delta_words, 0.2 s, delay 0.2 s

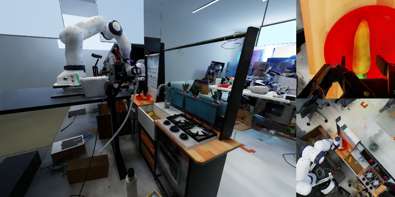R -64 347 1230, 5 99 -10, 86 1 51, 63. Camera 488, 0 29 96, 100 0 0

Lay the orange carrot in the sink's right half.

R right 2 down 11 near 1 ccw 1 close 4
